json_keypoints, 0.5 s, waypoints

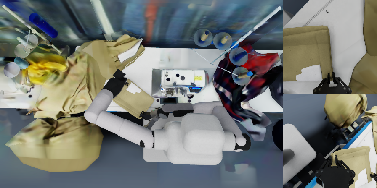R 120 255 35, -10 56 -82, 57 71 42, 11. L 379 389 25, 11 -8 -99, 60 80 0, 9. Camera 79 250 1416, 15 1 -99, 3 -100 0
{"right": {"points": [131.8, 187.1, 133.5, 110.7, 243.5, 28.5, 128.6, 265.8, 41.6]}, "left": {"points": [366.5, 398.4, 144.1, 388.1, 400.4, 25.2, 370.5, 376.8, 25.2]}}

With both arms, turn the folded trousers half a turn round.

{"right": {"points": [132.3, 188.4, 134.4, 104.1, 235.3, 23.6, 137.5, 277.1, 48.5]}, "left": {"points": [367.0, 398.0, 144.3, 386.4, 396.3, 25.5, 374.4, 380.3, 25.5]}}
